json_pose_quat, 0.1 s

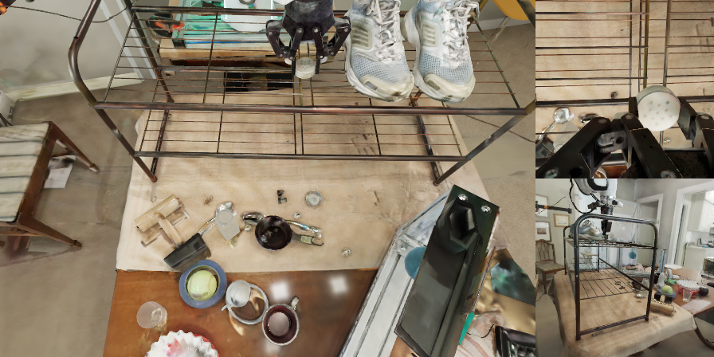R 472 135 347, -2 7 -100, 3 100 7, 40. Camera 908 65 739, -45 0 -89, 0 100 0
{"arm": {"position": [0.472, 0.135, 0.347], "rotation": [0.010, -0.016, -0.999, -0.033], "gripper": 0.040}}

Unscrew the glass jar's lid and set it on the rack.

{"arm": {"position": [0.465, 0.141, 0.343], "rotation": [0.002, -0.008, -0.999, -0.048], "gripper": 0.000}}
